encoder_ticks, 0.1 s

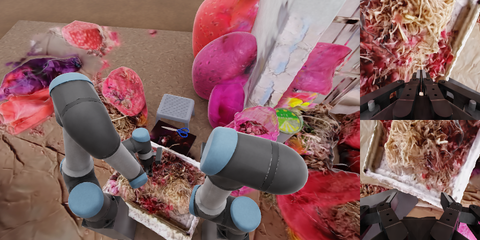R joints -194 -88 153 -138 -82 -100, 243 -188 576, -24 19 -95, 97 -6 -25, 70. L joints -233 -70 152 -167 -108 35, 217 113 534, -29 -12 -95, -95 -4 30, 1. Camera -171 -45 1630, 57 2 -82, 8 -100 3
-156,1044,3785,478,1111,912,70,-598,1250,3776,150,823,2448,1

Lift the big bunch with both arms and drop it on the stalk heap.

-128,1170,3827,310,1121,935,70,-598,1250,3776,150,823,2448,0
